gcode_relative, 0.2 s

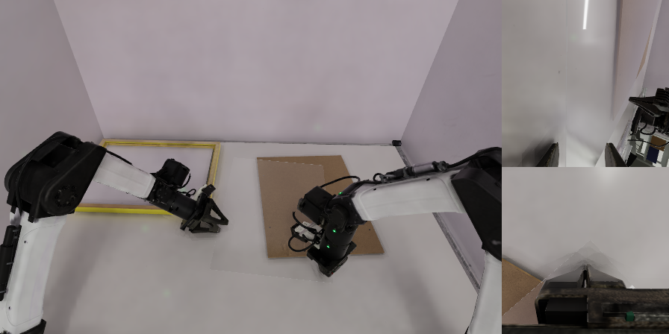R 235 -180 17, 3 3 -100, -68 73 0, 0. L 356 84 26, -7 -83 -55, -5 -55 84, 39. Camera -168 3 688, 76 0 -65, 1 -100 1

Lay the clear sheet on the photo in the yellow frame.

T1 G91 G1 X0.0 Y0.0 Z1.0
T2 G91 G1 X1.9 Y-2.8 Z7.0 A-5.4 B0.1 C0.1 S31.6
